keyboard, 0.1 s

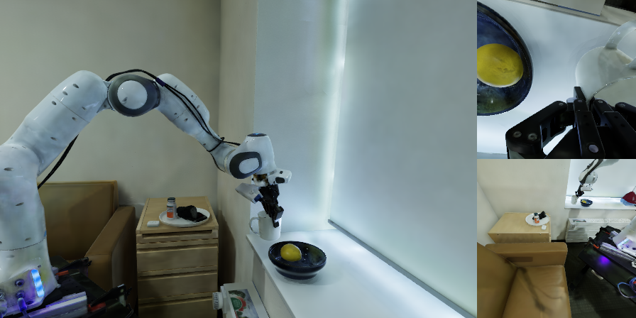R 140 384 1019, 22 96 15, -39 -5 92, 7. Camera 564, 0 14 99, 100 -1 0

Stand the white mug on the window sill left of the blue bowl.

> d3 f4 w1 x7
